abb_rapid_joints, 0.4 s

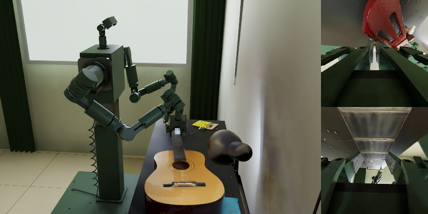R joints 138 -99 61 70 53 -94 -54, 431 -50 86, -9 64 -76, -99 -14 0, 51. L joints -99 -95 87 -107 -55 114 -64, 351 192 73, -10 -82 -57, 70 -47 54, 5. Camera 522 -1773 891, -10 93 -34, 99 11 0
T_ROB_R: MoveAbsJ [138.2,-99.4,60.9,70.1,52.6,-94.5,-53.8], vmax, fine, tool0;
T_ROB_R: g_MoveTo 51.4;
T_ROB_L: MoveAbsJ [-99.3,-95.4,86.9,-106.7,-55.1,113.8,-64.1], vmax, fine, tool0;
T_ROB_L: g_MoveTo 5.4;

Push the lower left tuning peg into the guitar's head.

T_ROB_R: MoveAbsJ [138.2,-99.4,60.9,70.1,52.6,-94.4,-53.7], vmax, fine, tool0;
T_ROB_R: g_MoveTo 44.9;
T_ROB_L: MoveAbsJ [-100.5,-95.1,86.8,-105.0,-55.2,113.4,-63.6], vmax, fine, tool0;
T_ROB_L: g_MoveTo 0.0;
